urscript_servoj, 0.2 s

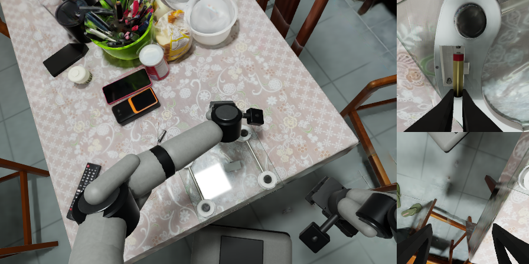R joints -92 55 -112 -117 -11 4 -49, 288 -154 133, -1 0 -100, 64 77 0, 66. L joints -51 21 -67 -77 -13 52 -63, 493 112 43, 0 6 -100, -99 -13 0, 9. Camera 240 70 809, 29 14 -95, 11 -99 -11
servoj([-1.6047, 0.9683, -1.9630, -2.0473, -0.1999, 0.0776, -0.8492]) # right
rq_move(69) # right
servoj([-0.8882, 0.3736, -1.1715, -1.3452, -0.2305, 0.9083, -1.0959]) # left
rq_move(230) # left

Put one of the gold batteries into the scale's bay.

rq_move(67) # right
servoj([-0.8789, 0.3501, -1.1708, -1.3304, -0.2363, 0.9140, -1.0927]) # left
rq_move(246) # left
